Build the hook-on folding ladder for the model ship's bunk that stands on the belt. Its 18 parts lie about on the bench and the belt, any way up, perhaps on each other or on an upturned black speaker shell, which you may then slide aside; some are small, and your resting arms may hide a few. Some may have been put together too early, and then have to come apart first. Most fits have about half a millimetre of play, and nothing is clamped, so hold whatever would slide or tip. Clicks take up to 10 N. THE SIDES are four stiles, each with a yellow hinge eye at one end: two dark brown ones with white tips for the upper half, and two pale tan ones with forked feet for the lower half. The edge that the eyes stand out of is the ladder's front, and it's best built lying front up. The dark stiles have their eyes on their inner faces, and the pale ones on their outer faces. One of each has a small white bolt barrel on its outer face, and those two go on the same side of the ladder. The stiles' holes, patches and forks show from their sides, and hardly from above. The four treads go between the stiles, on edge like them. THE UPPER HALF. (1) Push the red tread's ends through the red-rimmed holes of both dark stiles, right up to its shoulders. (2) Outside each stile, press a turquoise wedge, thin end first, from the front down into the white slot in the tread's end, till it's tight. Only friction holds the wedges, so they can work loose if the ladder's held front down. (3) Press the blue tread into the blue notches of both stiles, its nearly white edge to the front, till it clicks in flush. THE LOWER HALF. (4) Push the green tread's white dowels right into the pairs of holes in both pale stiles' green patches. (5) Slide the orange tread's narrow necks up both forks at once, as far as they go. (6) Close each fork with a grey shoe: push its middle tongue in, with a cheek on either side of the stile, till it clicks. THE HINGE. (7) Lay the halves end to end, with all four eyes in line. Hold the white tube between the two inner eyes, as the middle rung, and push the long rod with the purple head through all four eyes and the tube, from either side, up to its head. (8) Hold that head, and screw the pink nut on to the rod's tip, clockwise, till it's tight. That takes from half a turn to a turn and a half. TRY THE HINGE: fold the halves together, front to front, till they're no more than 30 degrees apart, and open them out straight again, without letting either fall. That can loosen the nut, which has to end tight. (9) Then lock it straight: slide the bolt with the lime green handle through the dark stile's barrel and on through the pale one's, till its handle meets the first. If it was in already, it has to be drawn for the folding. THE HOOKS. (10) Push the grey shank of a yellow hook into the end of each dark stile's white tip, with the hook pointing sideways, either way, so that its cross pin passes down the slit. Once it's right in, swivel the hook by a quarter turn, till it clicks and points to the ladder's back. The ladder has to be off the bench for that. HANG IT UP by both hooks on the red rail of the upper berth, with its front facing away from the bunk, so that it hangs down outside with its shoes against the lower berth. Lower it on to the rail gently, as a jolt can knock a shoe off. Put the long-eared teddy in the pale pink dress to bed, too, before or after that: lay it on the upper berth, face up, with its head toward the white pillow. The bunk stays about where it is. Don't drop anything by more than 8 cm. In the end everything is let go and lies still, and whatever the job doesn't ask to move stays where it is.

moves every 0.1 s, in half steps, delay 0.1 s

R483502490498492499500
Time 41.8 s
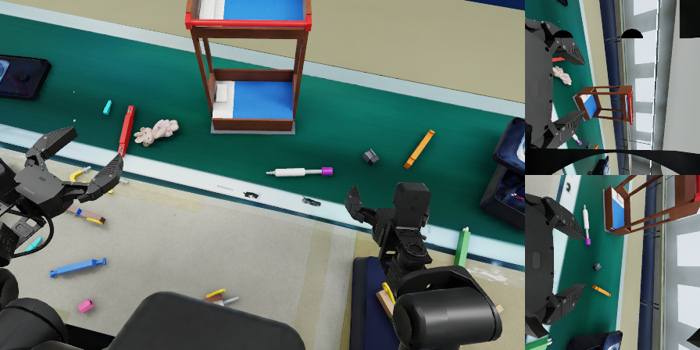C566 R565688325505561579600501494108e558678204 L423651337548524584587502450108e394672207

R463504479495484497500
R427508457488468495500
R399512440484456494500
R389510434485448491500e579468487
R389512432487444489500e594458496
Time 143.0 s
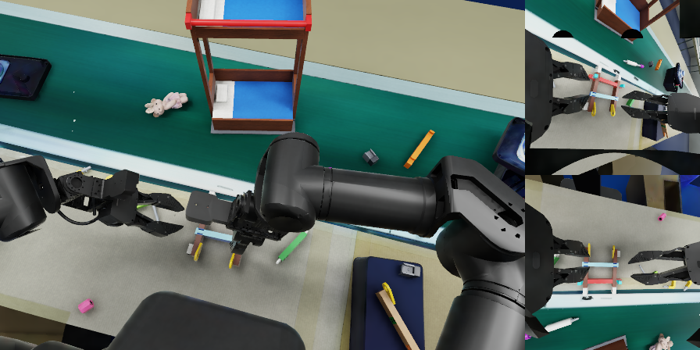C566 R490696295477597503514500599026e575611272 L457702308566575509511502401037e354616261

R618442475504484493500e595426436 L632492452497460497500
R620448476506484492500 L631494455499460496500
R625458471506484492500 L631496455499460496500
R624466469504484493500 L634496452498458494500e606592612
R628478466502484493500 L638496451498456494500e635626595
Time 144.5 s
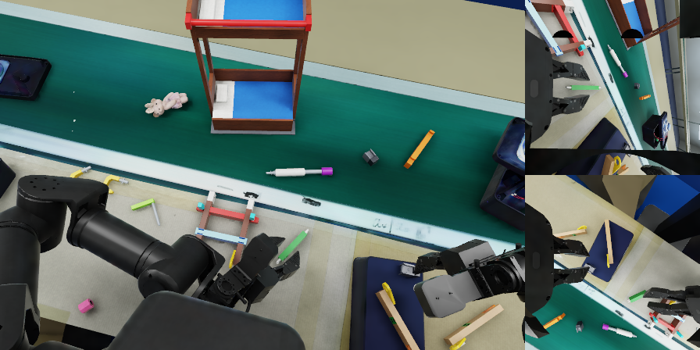C566 R586678270496600502464497593030e609615184 L514703292550571550571500430037e400652294

R629478464498486494510
R619486466501488496509
R612498468501488496505e500472492
R588536466501494498500e500468494
R567570464498496499500
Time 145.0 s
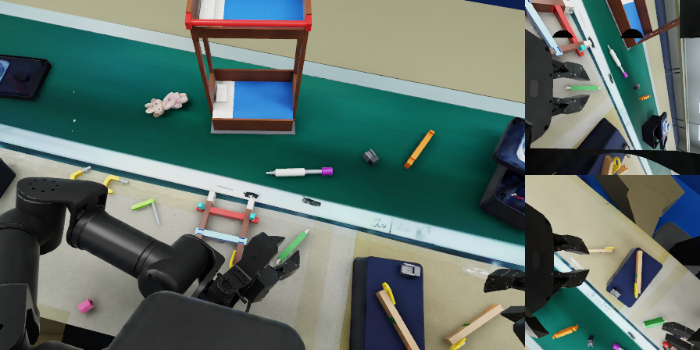C566 R613677262500600502452499588041e607613179 L514703293550571550571500430037e400652293

R549600458
R538614463
R518598475
R505574486e506490513
R499538498e505488511
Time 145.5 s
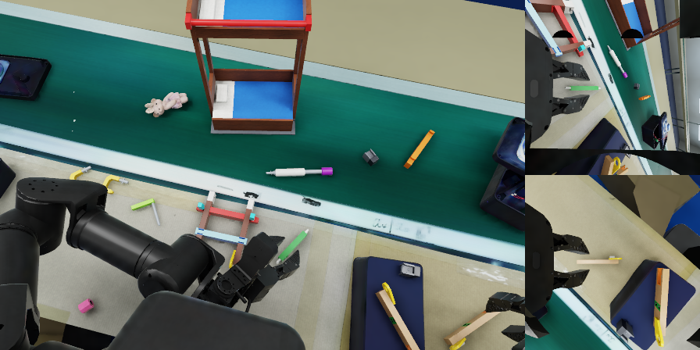C566 R623700254501600501451499587042e607612179 L514703293550571550571500430037e400652293

R501512496
hold
R501498504
R501498504
R501500504
hold
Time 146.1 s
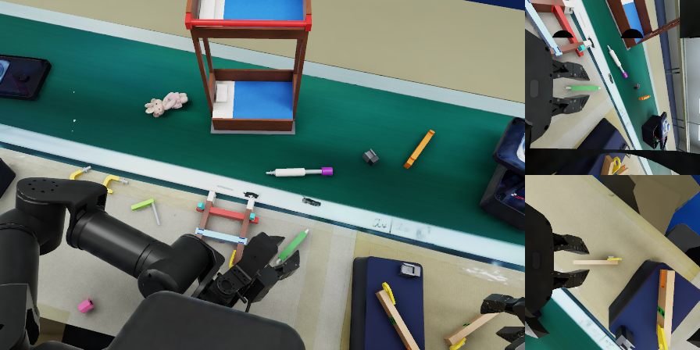C566 R623704254501600500451500587042e608611180 L514703293550571550571500430037e400652293

hold
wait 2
R500506500 L502506499
R500514500 L502510501
R499530498 L503526503
R499544498 L505538503
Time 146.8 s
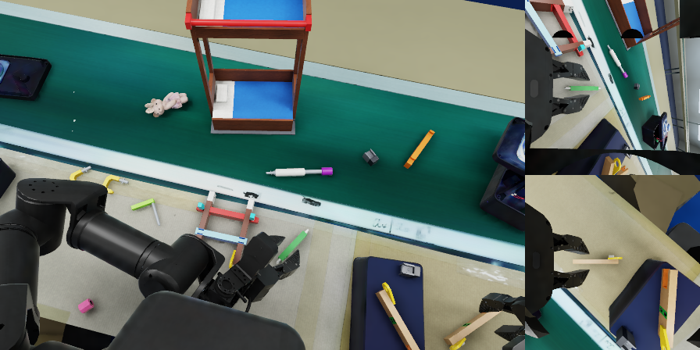C566 R623706255501600501451499587042e608611181 L515705293550570551571500430037e400653292

R499550496 L505546503
R499550496 L505546503
R499538496 L502534501e498518484
R501524496 L500522500e496514486
R501510498500500500460 L500508500498500499462
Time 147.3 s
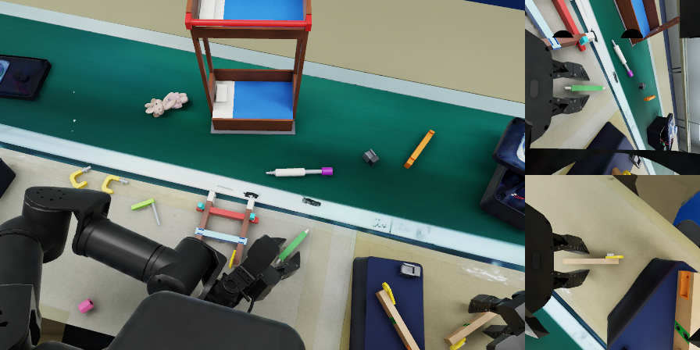C566 R623716254501600501451500587042e609611184 L516714294550571550571499430037e400656290

R499504498500500500460 L501504502500500500462
R499502498500500500469 L501502502500498500472
R499502498500500500487 L501500502500498500487
R499502498500500500487 L500500500500500500487
R499500498500500500487 L500500500500500500487
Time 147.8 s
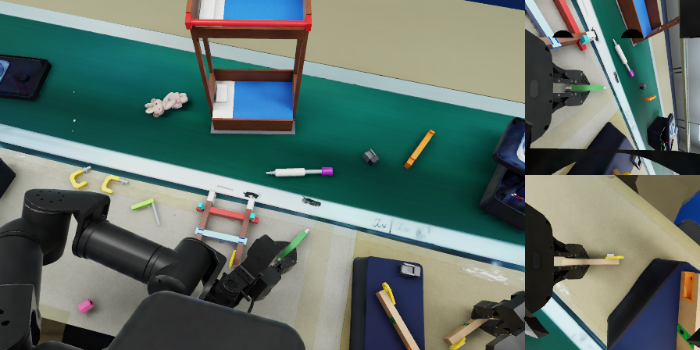C566 R623717254501600501451500587014e609611184 L516714294550571550571499430014e398654291

R499490498 L498492499499522502490
R499478498 L493482496495542505490
R497448503 L485482504500560508490
R495424505 L486488504502574508490
R479410514 L479494508504578507490e466430519
R461406519502496501490e492480477 L478496512505576503490e476450511
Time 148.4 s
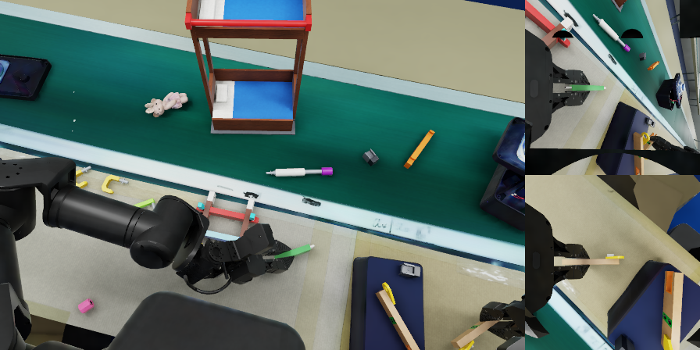C566 R622704253501600499451501587014e608610180 L514712290565575512519499402014e392639297

R432408526504492501490e493476483 L482498509504576499490
R416412526502492499490 L482500509505578497490
R399424527500490500490 L478504504503578495490
R394434530502490499490 L478504504500576494490
R385454533502488501490 L483506505497564497490e546514517
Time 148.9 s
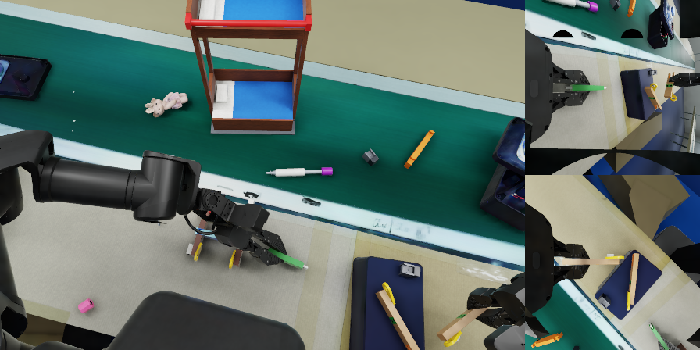C566 R600684260501600500446501584014e607607179 L509711288560571464448502415014e392632301

R379470536502486501490e516484537 L486506508494550502490e552522515
R372484534500486500490e521484556 L498502507496524501490
R369496531498486501490 L503502510
R367504529499484502490
R369504531501484502490
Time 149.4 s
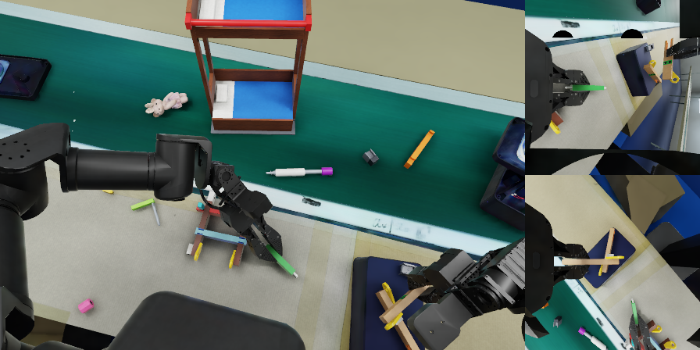C566 R569680269501600501438500579014e611606194 L508712289550571451430499428014e399634303

R375520527500486500490
R379534526500486500490
R384554523498486501490
R392566522498486501490
R412570513496490501490e469558603
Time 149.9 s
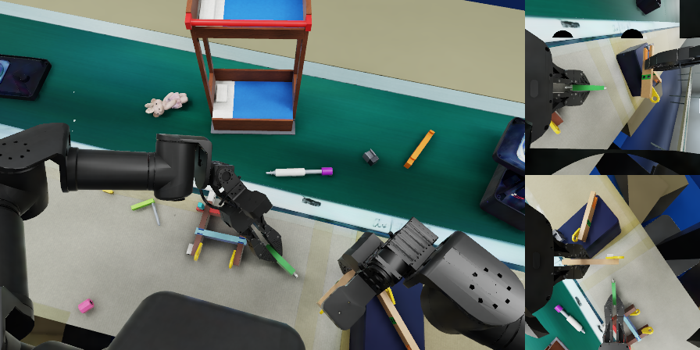C566 R540691277501600502431499572014e611613222 L508712289550571451430499428014e399634303

R432566510496492501490e467556577
R456560505
R474552505
R486550504
R490548503
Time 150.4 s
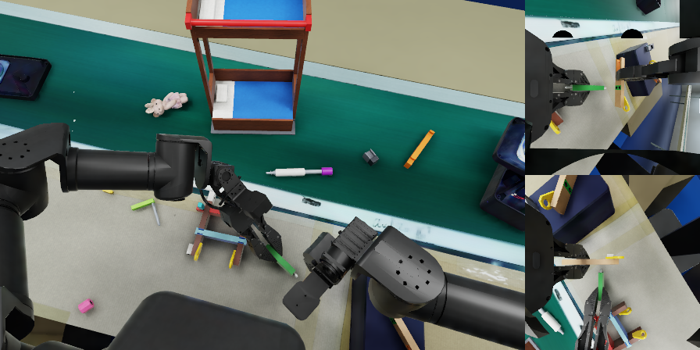C566 R529705280500600501428499570014e605623237 L508712289550571451430500428014e399634303

R494546502
R495544503
R496532501
R498522499
R498510501
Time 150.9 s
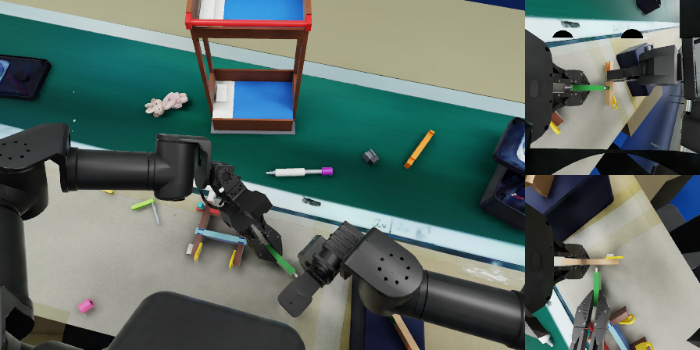C566 R529714281501600501429500570014e603626239 L508712289550571451430500428014e399634303

hold
hold
hold
R495498503
R493496506
R493496506
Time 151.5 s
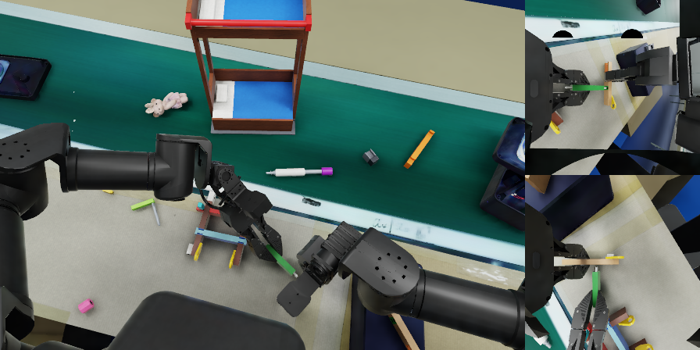C566 R528715281500600501428500569014e603627240 L508712289550571451430500428014e399634303

R495498505
R495498505
R493498506
R492498508
R490498511
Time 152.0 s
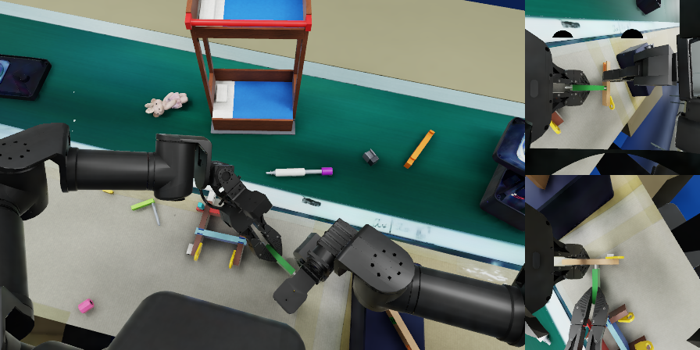C566 R526715283501600500428500570014e601627242 L507712289550571451430500428014e399634303

R489496511
R487496512 L503498497
R487494514 L504496493
R494494508 L506496492499502498490
R497496505 L505496495
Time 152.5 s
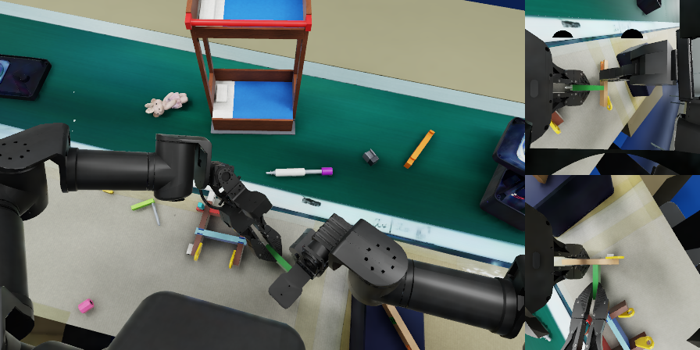C566 R525715284501600500428501570014e600628244 L508712289550571451430500428014e399634303

R497496505 L503498495
R499498502 L501498498
R500498500 L501500502
hold
hold
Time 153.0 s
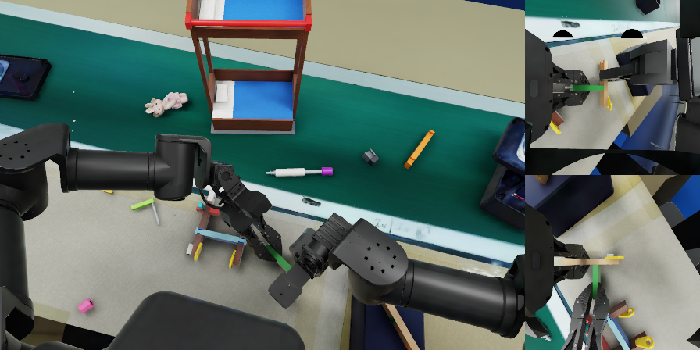C566 R525714284501600500428500570014e600628244 L508712289550571450430500429014e399634303

hold
hold
L500500500501500502525
L500500500501500502525
L500500500500500500521
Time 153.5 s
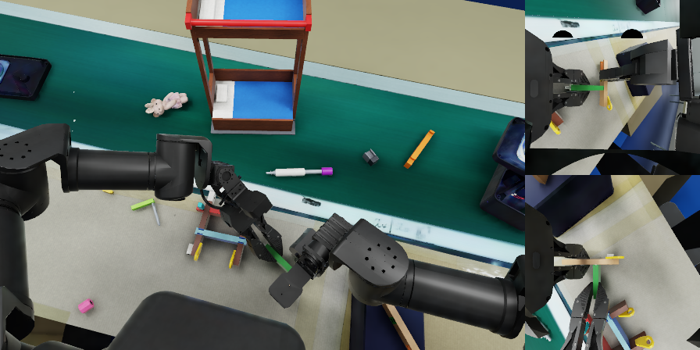C566 R525714284500600500428500570014e600628244 L508712288550571450430500429029e399634303

L499500502500498500509
L495482505
L491464506
L482448511501488504500
L471442514500476508500
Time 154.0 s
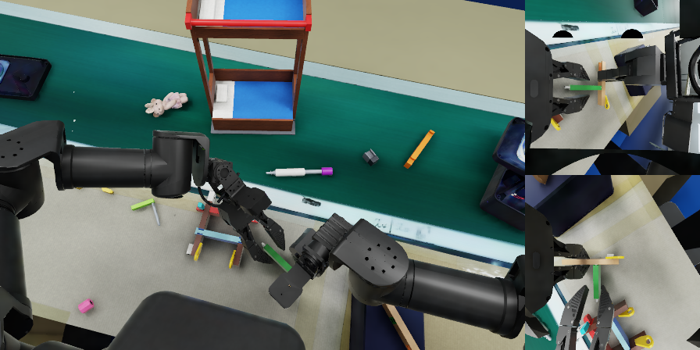C566 R525714285500600501428500570014e600628244 L506706290551571452433498426037e394631302

L450460515498452517500
L438482514496432524500
R498500499499504504490 L427494507495428526500e417490445
R497498497500510508490 L429492506496428526500e433498450
R494496491502522516490 L430494508496426526500
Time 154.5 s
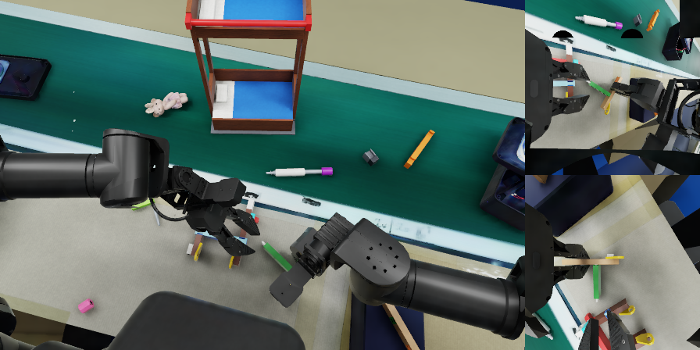C566 R524714285498600501430498572014e601628241 L490701295555581482489486402037e377624293

R491494488504530522490 L430496510496428526500
R490492484503540528490 L437496511496436524500
R489488482505546534490 L440498510495442522500
R490490480502548531490 L458500507498460515500
R490492480497548528490 L474502503498476509500
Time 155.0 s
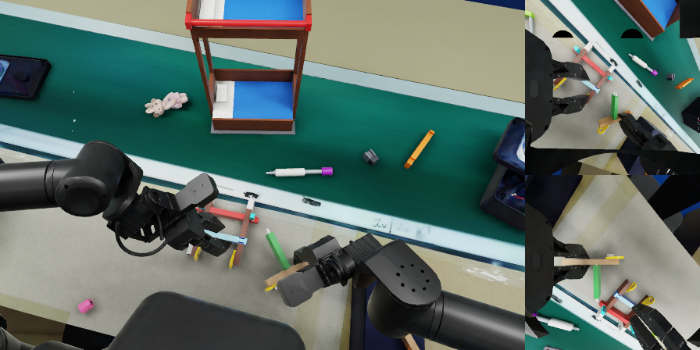C566 R522711283475596512464479591014e606628228 L475700298541591507546487412037e369622286

R484492479492550525490 L489502497499490504500
R486492479487552522490 L495504497e499510496
R484494479484552517490 L499502496e499510496
R487496483483552513490
R479496485482552509490
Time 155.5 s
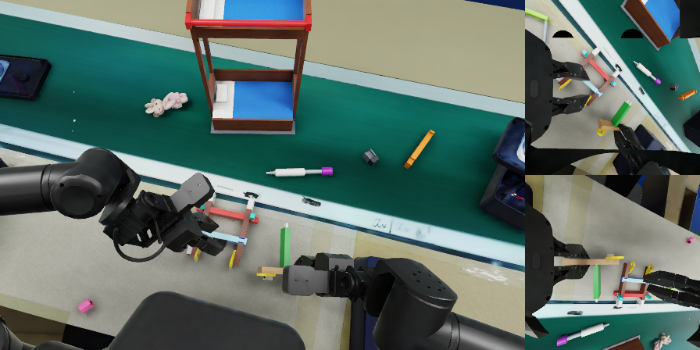C566 R519710278465592517515488598014e605634222 L474700298539592509550487414037e368623285

R477498485479552506490
R474500486480550501490
R475502490479552497490
R485508490474558486490e465496594
R486506487469568477490e467478608
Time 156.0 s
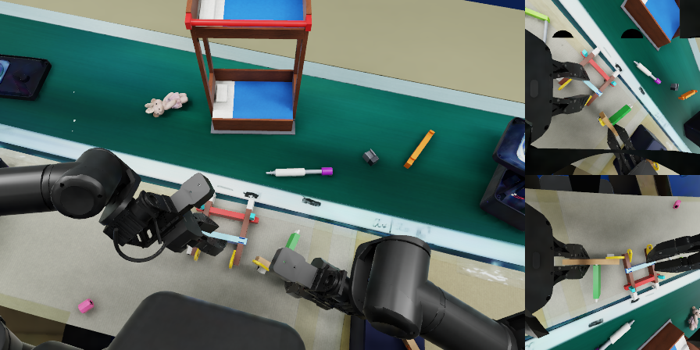C566 R514712275470594516548500588014e596647230 L474701298539592509550487414037e368623285

R493508483462576467490e461470618
R509518481457584454490e451472621
R525528479457576447490e450474608
R537536476459562447490e453478589
R530532482476534465490e472480557
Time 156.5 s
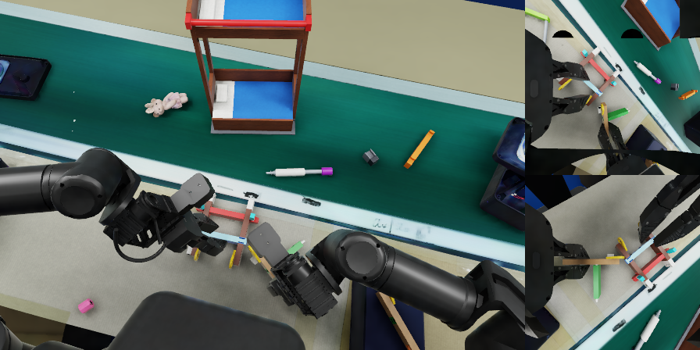C566 R511714272496600502584503554014e590645245 L474701298539592509550487414037e368623285

R509520494495506489490
R502508499
hold
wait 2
R498502501500500500514
R498502501500500500513
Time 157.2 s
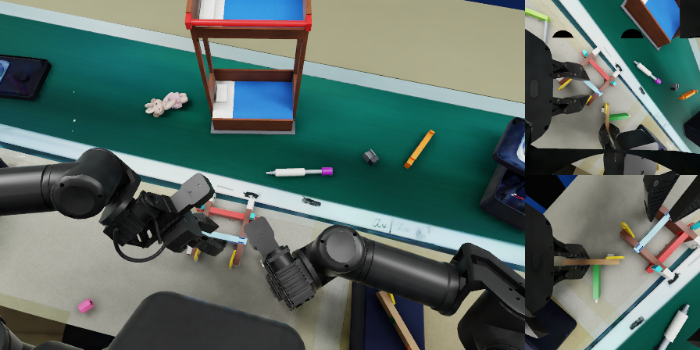C566 R512716271500600500586500551015e587643251 L474701298539592509550487414037e368623285

R498500499500500500511
hold
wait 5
R500500500
R500486500
R502470499
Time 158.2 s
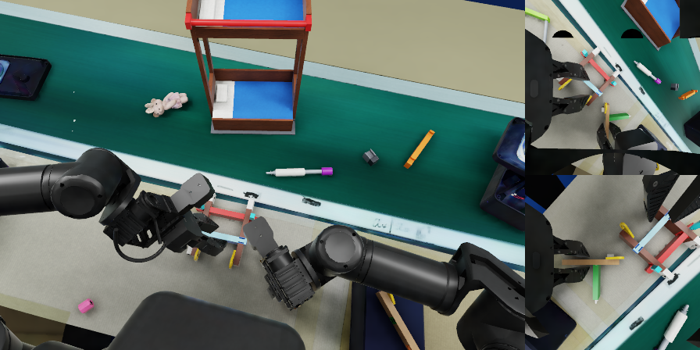C566 R512716271501600500586500551026e588641251 L474701298539592509550487414037e368623285

R512442499497500505500e526444514
R522422498494502508500e541420508
R561418494486504516500 L512502497
R586426481477504529500 L523502494501500502500
R606432480483508531500 L554500484502500506500
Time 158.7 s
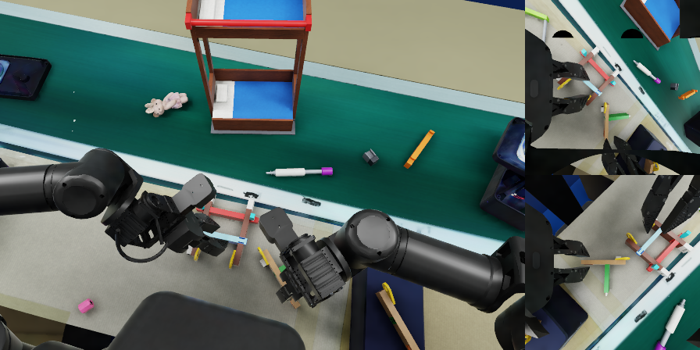C566 R518701266489599489585515551026e596629247 L475701298538592509550488414037e371624287

R607436474492510533500 L579500477503500510500
R608444461507512535511 L606500470503502510500
R610454456519514534511 L618502469503502512500
R617456440532514529513e498330221 L624502467504502514500e659542555
R629452426543514530508e433300168 L624504469504502514500e664530539
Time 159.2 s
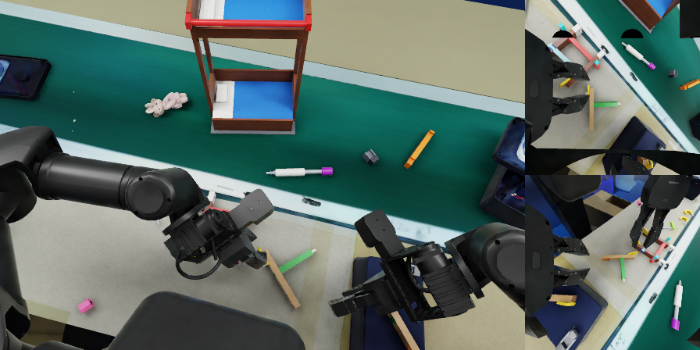C566 R539688260460591491580540545036e611612211 L499701291529595512551495414037e396632302

R642446413559514521505e351300126 L602516473500500508500
R647438393573514512500e265328113 L574526482502500508500
R633432371588512495500e180376128 L533520493502500506500
R609434357594514481500e123440180 L508508498e515478509
R566456367585512477500e152496265 L497504505e501470512
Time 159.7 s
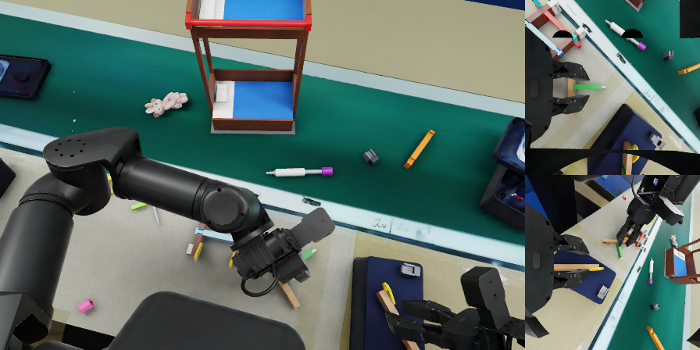C566 R570683253459584537587523544042e588588159 L519704285523597512550499413037e423636307

R531482384573512479500e211536347 L497500505
R498498422546508488500e313542419
R487506460518508499500e411528470
R494502491505504503500
hold
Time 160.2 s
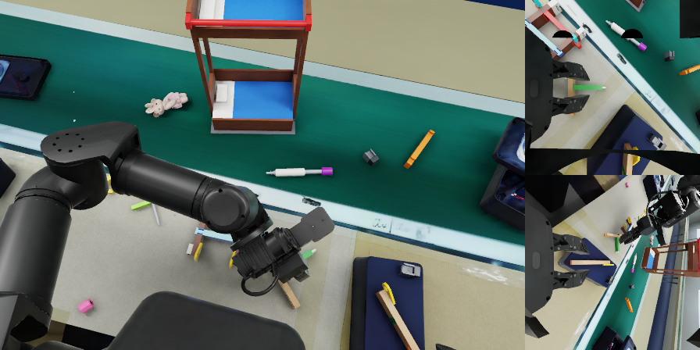C566 R574681238469571563590501543042e551589135 L518704286522597513550500413037e423634308

hold
hold
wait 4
R501508502 L500502500503506497500
R501514502 L501502498505512497500
R499532504e533500508 L500504494513526493500
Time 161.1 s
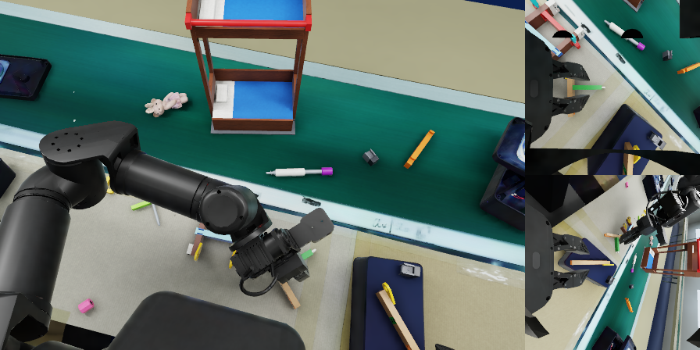C566 R574682238469571563590501543042e552591135 L518704285524596513546500411037e422633308

R498546507e544506509 L504504491519538487500
R491554505 L500506485523548484500
R492552508 L502506483524554483500
R494536508 L500508484525554485500
R497524505 L502508483524554483500
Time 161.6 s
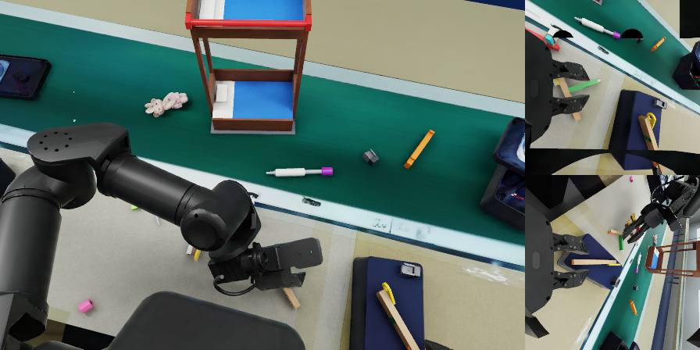C566 R573694240469571563590501543042e559595136 L521705283546587518506517402037e417632308

R501512502500500500460 L500506484523550484500
R501504502500500500460 L497506482519544487500
R501500502500500500469 L496506486514530492500
R501500502500500500487 L495506491509518495500e485500498
R500500500500500500487 L505504495504508499500e497508497
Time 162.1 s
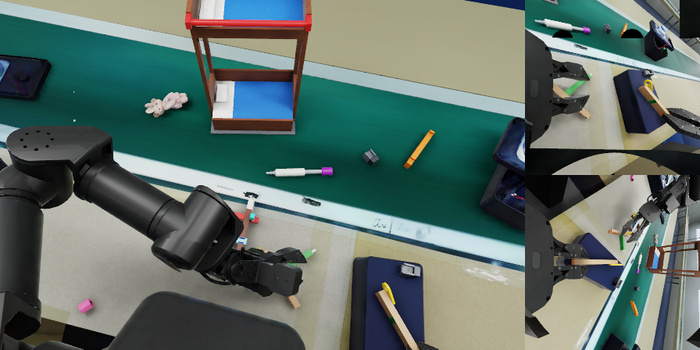C566 R573695240469571563590501543014e560596136 L521706280561578513476534409037e411631307

R500502500500500500487 L509506495
R500482500 L530508496
R500462500e493460504 L541514497
R484454525498496499490e511458511 L544516495
R468458550495490497490 L545516496
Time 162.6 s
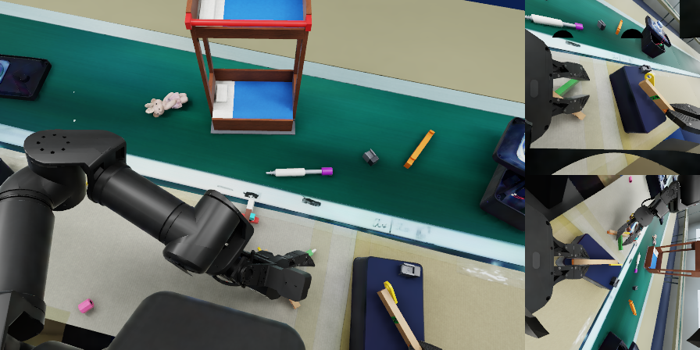C566 R573690242469572563590501543014e564594138 L528709279560579512475533409037e416634307

R445472581497480497490 L532512498
R435488600497476497490 L520508499
R426492611497472497490 L511504501499500498462
R426492611496470493490e652542613 L506500500499500498462
R426494611491470488490e659542661 L501502502500500500472
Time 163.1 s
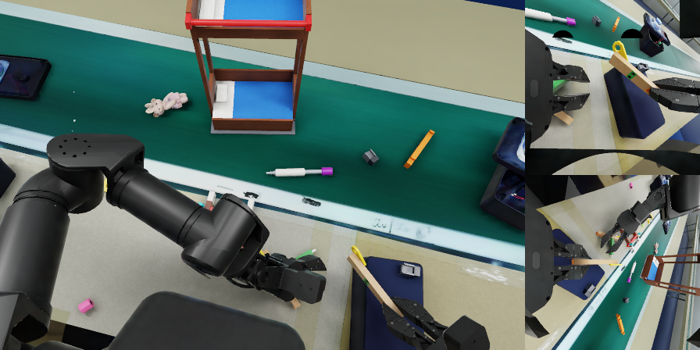C566 R559687266462576552581500559014e587598155 L533711278561578512475533409009e422636307

R425498607483470484490 L498502501501500502491
R440508584485474483490
R457520563487480483490 Le499510496
R474536526490492492490 L501498502498494501500e497514495
R483536505 L498498499492490500500
